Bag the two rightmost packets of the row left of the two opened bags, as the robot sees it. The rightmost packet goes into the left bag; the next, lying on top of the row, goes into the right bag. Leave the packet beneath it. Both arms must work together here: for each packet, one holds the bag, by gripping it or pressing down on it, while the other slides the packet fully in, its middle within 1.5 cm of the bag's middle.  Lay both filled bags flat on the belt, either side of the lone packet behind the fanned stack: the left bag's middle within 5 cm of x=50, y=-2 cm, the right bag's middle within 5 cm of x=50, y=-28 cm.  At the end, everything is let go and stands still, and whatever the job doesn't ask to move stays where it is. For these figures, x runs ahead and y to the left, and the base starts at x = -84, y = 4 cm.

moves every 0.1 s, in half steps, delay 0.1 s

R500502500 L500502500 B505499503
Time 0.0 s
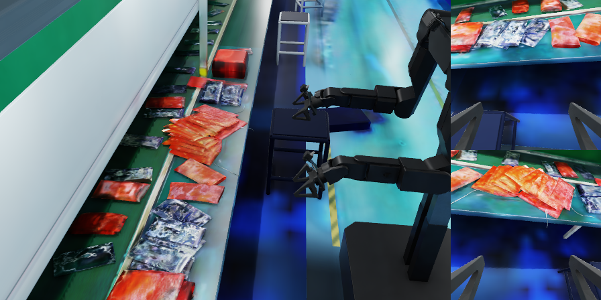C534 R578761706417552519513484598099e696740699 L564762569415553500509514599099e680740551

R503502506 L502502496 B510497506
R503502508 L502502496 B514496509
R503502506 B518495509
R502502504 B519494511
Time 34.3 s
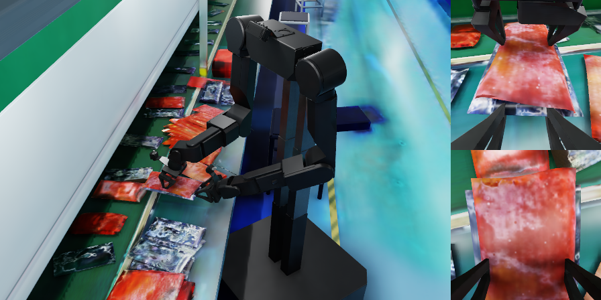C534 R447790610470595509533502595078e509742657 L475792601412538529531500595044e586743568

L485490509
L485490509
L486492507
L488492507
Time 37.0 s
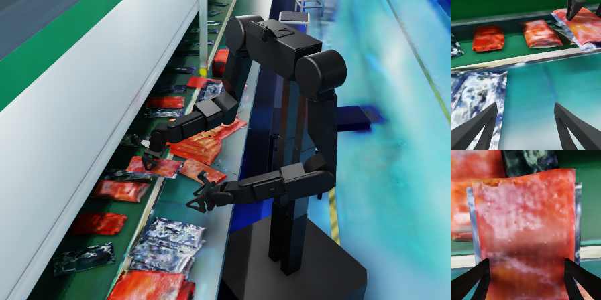C534 R425788636471596504521502598078e496737679 L470785579415544529533503594069e584741554

R444504576505498503490 L509530406490496486506
R452498571507502504490 L509522420494494491500
R456500564 L514524430495496490510
R448498559501498503490 L517530433494498487510
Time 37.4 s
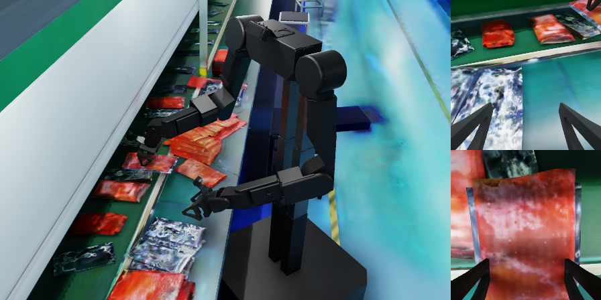C534 R419789645471596504518501598078e493734685 L468786570417548528534504594079e581740549

R439498572 L510526411491494487506
R445490567504504505490 L513520425494494491500
R449492560504502505490 L517520444495496492505
R446496558501498503490 L521526452497496491505
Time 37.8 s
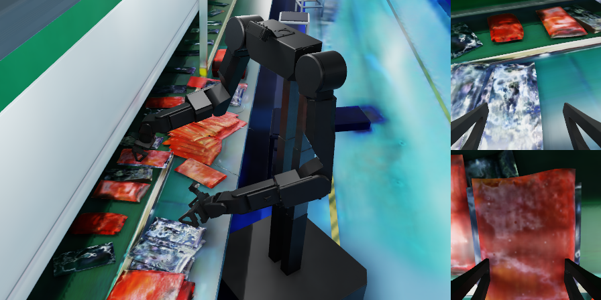C534 R411790654471596504516501599078e489731690 L466786562418551526534505594087e579739544

R440496571502500501490 L517524444494496491500
R445488567504504505490 L519520448495496492500
R448490562504504505490 L523520458497496493500
R448496559501498503490 L526522467497496493500
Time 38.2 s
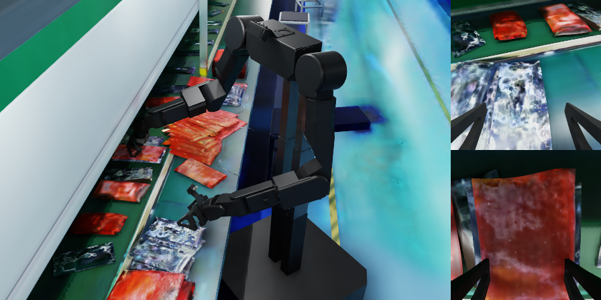C534 R404790663471596503513501599078e485727693 L465787559419553526534505594090e577738543

R442498572 L525522469497496493500
R437506586504504505490 L525520469497496493500
R445524574 L525520469497496493500
R471548548500504500490 L521518478
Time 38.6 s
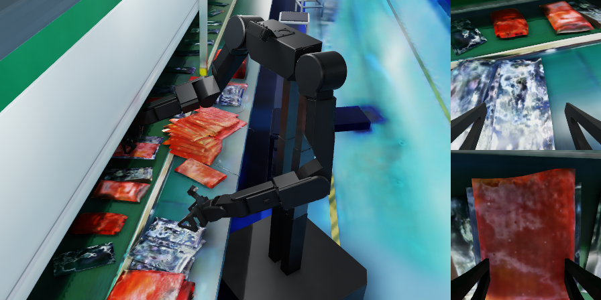C534 R395793672470595502509501600078e479723695 L466788557419554525533506594090e578738542

R487560532 L513512491
R496556521 L506506499
R497544512 L504504500
R498528503 L504504500
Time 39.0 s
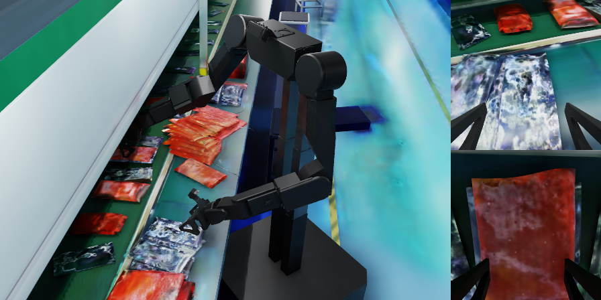C534 R392804677469595502510501599078e474721692 L467789555420555524532506594090e579738541

R494514506 L504504500
R490502508501502503524 L504504500
R493500507502502501524 L504504500
R493498507502502501521 L504504500
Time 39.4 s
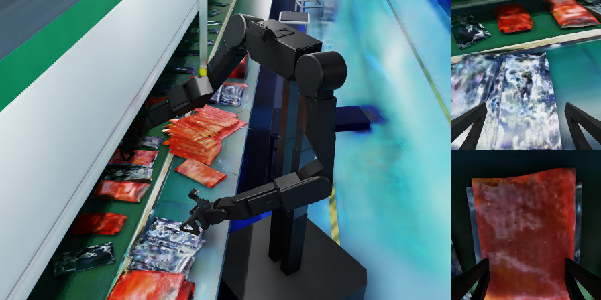C534 R392806677470595502510501599096e473721690 L467789555420555524532506594090e579738541

R491496506
R490496505
R490496505
R492496505
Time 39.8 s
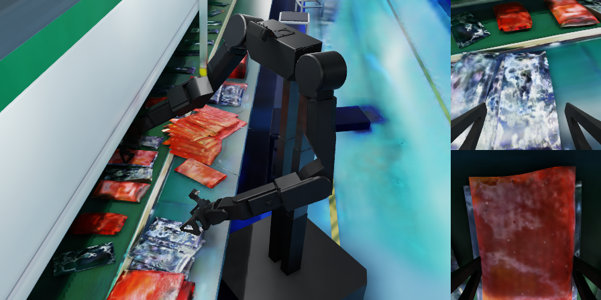C534 R392806677470595503511501599099e472721690 L468789555420555524532506594090e579738541

R497482505
R500468504
R495440497
R498426503
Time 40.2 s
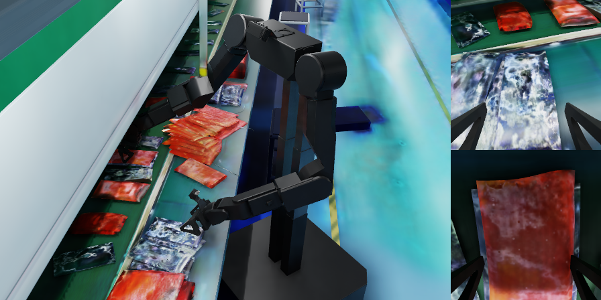C534 R393803676472596503512500599099e473721691 L468789555420555524532506594090e579738541

R490438508500498507500
R505440496499502509500
R535442487500506504500
R537454483498502506500
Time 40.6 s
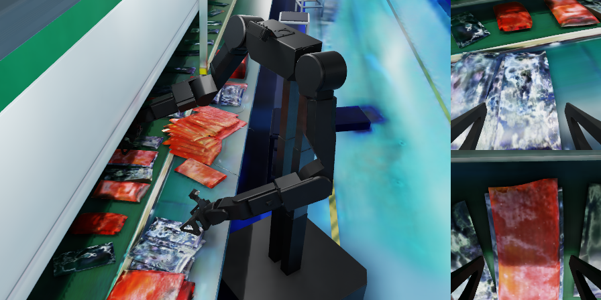C534 R396791676472596504516500599099e479723696 L468789555420555524532506594090e579738541

R539468480500504507500e552524508
R553480473500510504500
R572494458496510502500
R576498468499508502500
